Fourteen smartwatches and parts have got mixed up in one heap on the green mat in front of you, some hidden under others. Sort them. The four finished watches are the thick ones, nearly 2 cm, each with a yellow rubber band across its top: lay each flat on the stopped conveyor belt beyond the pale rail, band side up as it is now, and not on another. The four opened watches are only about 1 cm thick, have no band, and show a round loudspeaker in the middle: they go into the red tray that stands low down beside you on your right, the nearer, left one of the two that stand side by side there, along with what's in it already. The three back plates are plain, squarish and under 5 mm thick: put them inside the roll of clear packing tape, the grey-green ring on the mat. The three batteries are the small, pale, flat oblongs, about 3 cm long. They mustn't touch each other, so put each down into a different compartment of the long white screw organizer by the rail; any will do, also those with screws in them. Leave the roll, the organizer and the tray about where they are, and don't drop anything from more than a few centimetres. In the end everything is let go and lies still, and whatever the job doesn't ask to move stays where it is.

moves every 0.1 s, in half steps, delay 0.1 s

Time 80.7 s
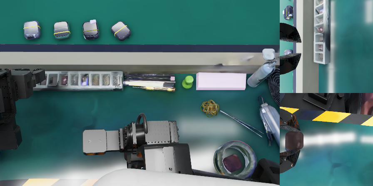C573 R494705272480598499492500600042e573644233 L430692326500584555400499501024e372588249

R607480494503482490490
R626474493503478490490
R638476495504478490490e621434475
R638478495504480490490e616426467
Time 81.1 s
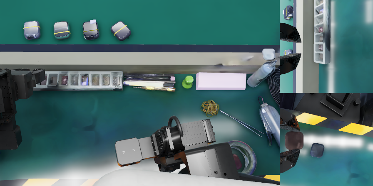C573 R516701270486599498478499597042e591638229 L430692326500584555400499501024e372588249

R638482495504478488490
R638488495504478488490
R638492495504478490490
R637494493504480490490
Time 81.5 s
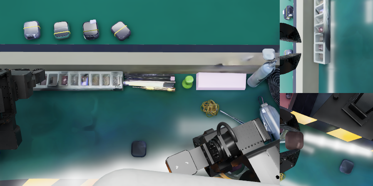C573 R544699268494600498460499592042e612624219 L430692326500584555400499501024e372588249

R608502496503486490490
R579510499501490493490
R540518499
R518522497
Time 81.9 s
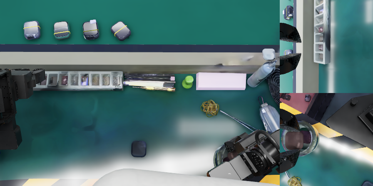C573 R562699267499600500450500587042e621614208 L430692326500584555400499501024e372588249

R501514497
R500504500
hold
hold
